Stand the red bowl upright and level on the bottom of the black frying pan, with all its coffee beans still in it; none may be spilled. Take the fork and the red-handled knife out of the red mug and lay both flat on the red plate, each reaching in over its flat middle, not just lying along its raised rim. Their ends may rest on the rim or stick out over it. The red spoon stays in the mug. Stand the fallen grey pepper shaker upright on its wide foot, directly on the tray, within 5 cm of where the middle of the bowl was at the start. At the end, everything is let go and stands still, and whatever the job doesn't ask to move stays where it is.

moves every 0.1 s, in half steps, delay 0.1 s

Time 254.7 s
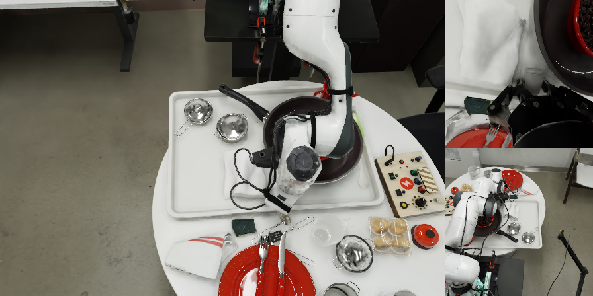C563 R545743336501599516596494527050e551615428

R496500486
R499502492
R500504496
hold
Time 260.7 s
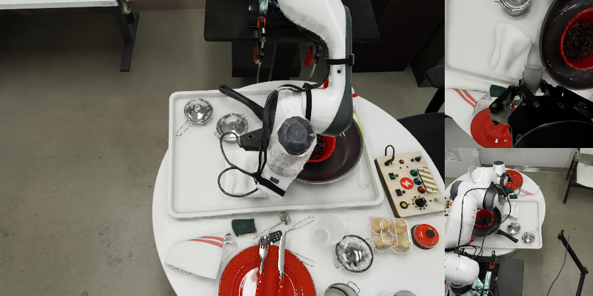C563 R533723339499599512593496537041e545592432

R411478547500462502490
R417480548500460502490
R419480548498460502490
R423482545498460502490
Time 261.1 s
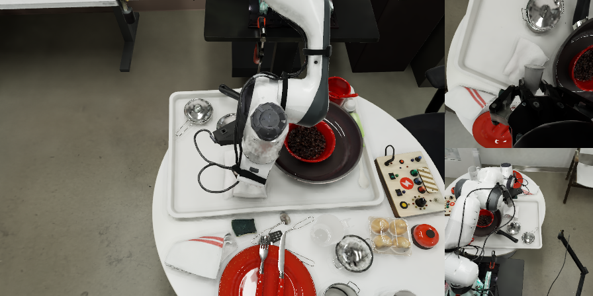C563 R519720345496599511585497553041e539587435

R421484546498460500490
R419486546498460500490
R421486544498460500490
R419488544498460502490
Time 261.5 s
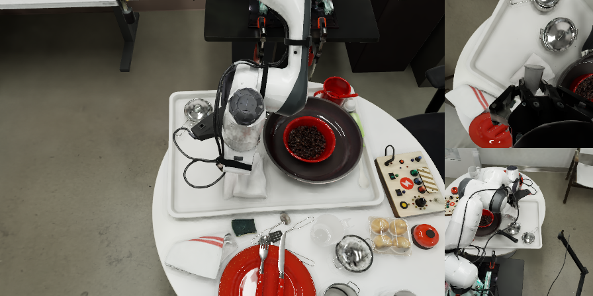C563 R506719351494599509573498568041e533584438

R418490542498460502490
R422492540500460502490
R420494540500460500490
R418496540498460500490
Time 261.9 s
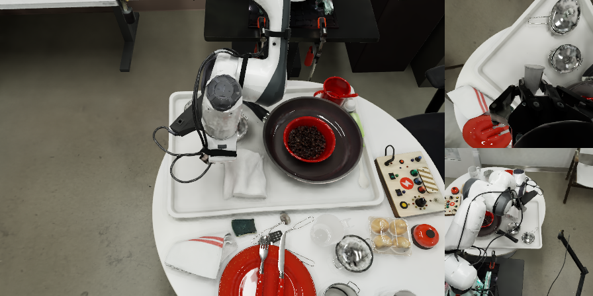C563 R494718357492599508560498580041e527581442

R428498535498464500490
R430506535498466500490
R435514532498468502490
R443532525498472502490
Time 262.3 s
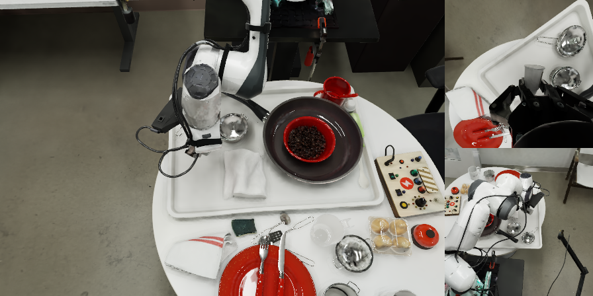C563 R484719362492599506548499588041e522581445

R448550520498476500490
R459572513498482500490
R466586506498486500490
R473598497498490502490
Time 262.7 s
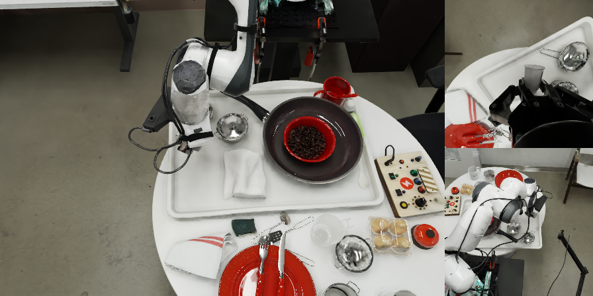C563 R477726368491600504538499592041e518585446

R473602491498492502490
R474586485498494502490
R472570483498496504490
R472550483498496504490
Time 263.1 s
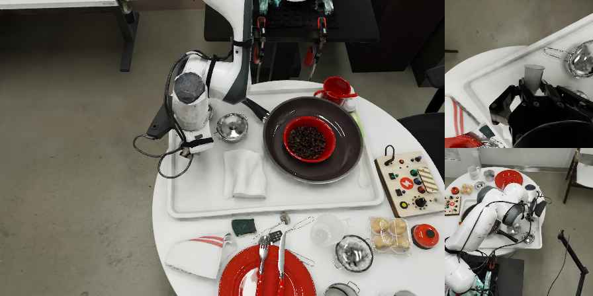C563 R477738369493600504537499593041e515592444

R472536483498496504490
R474526485500496504490
R476520487501496506490
R476518489500496504529
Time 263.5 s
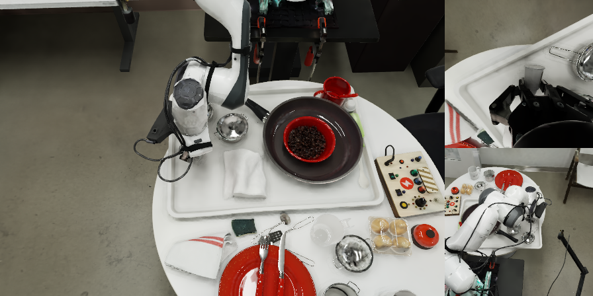C563 R476741368493600504538499593041e515596444

R479516490500496504529
R479514492500494504529
R481514492500494504522
R481514492500496504513
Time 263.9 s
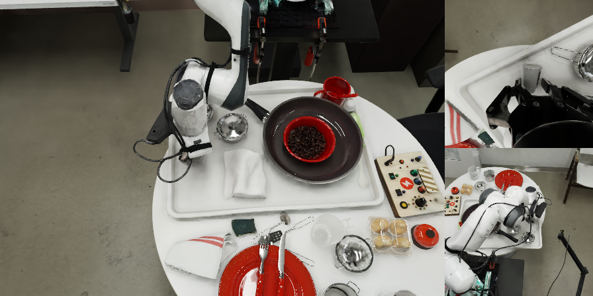C563 R476741367492600503537500593065e515597444

R483514494500496504505
R487510495
R494506499
hold
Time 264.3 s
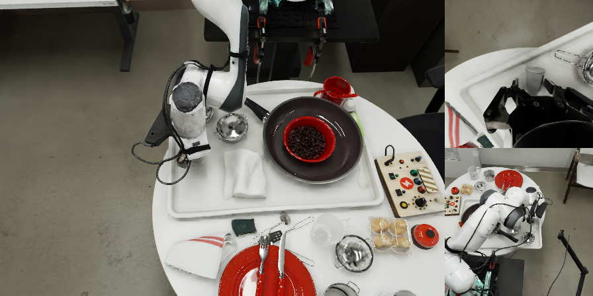C563 R474743367491600503535500594070e514599443

hold
R502496500
R502496502
R502496502
R502488504508502513500
R500478504513504525500
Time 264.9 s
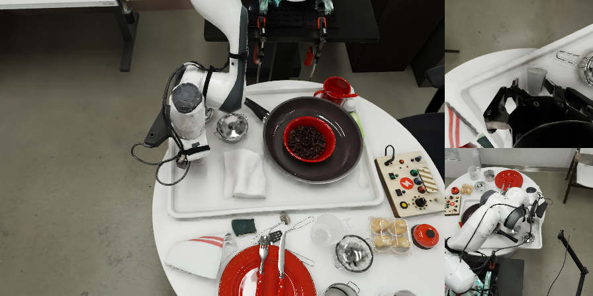C563 R473743366489599503535501594070e516600442

R500474504516506536500
R504470502519508542500
R503470506520510546500
R497472508520512548500
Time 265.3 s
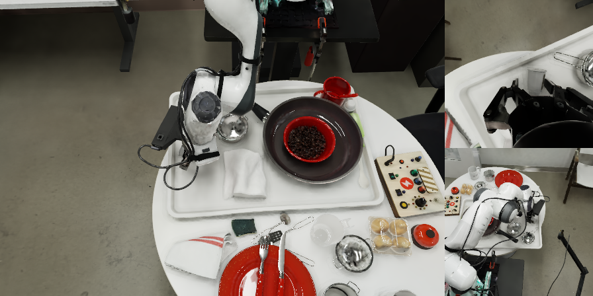C563 R473741366471595512534499594070e526599437

R491476511520512548500
R489482509518512550500
R487492508518510550500
R487498506518510552500
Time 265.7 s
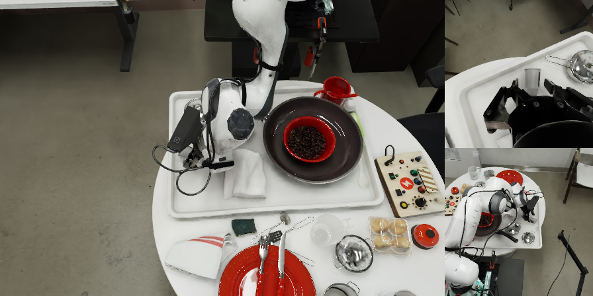C563 R473737367450584522537497593070e539602431

R486502504516510552500
R486504502517510554500
R486516500511508539500
R487526495505506526500
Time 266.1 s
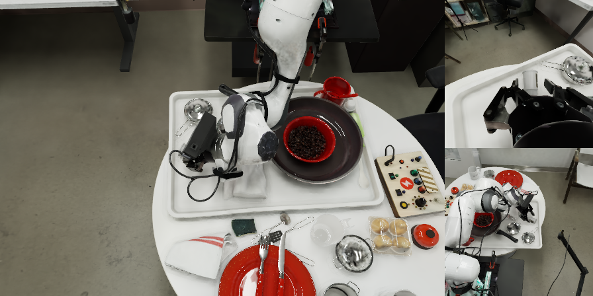C563 R473737368433567532540497591070e548610428

R486528498500504514500
R482524500497504508500
R484516504497506506500
R488510503497506504500
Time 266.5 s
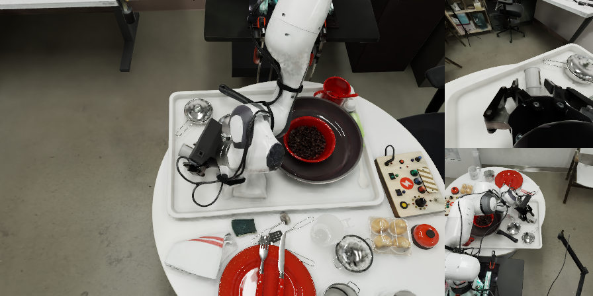C563 R472740367430564532540498592070e550616428

R493506505496506502460
R495506507496506502460
R495504507498506502460
R495506509498506502460
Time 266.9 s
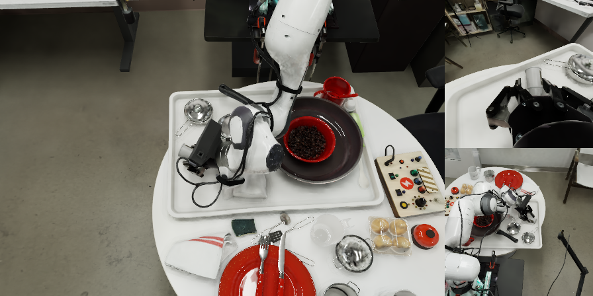C563 R472740367429563532540499592049e550617428

R495504507498506502460
R497506504498504500460
R498506504498502500460
R500506502500502500460
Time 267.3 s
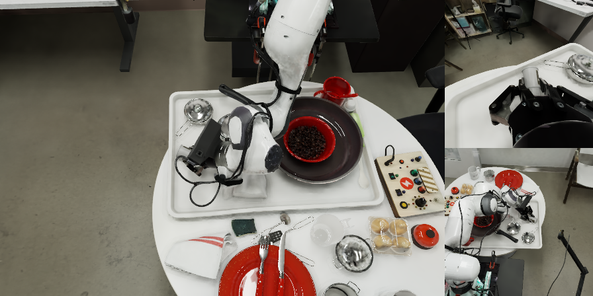C563 R471740368429563533542500591042e549618428

R502506502
R504506502
R504506502
R504506502
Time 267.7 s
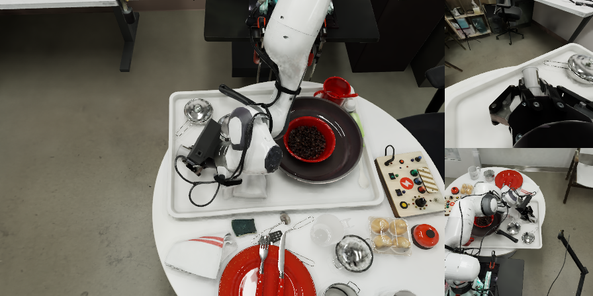C563 R471740368429562533542500591042e549618428

R504490502
R504474502
R504462502491506493490
R504450502480512486490
R506440501472516481490
R509434507465520476490
